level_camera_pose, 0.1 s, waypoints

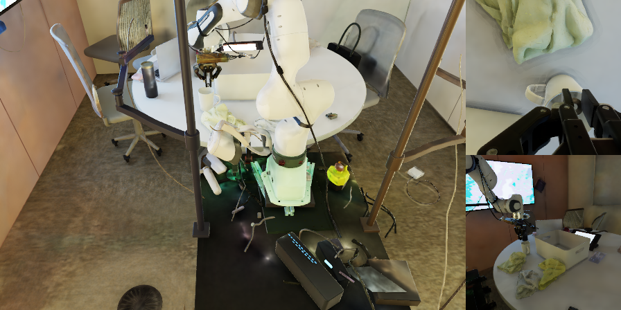R -118 807 1488, -1 100 -5, -98 -2 -19, 17. Camera 955, 0 64 76, 100 0 0
R471702622499600495402498481017

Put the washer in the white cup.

R469704631500600496402500482000
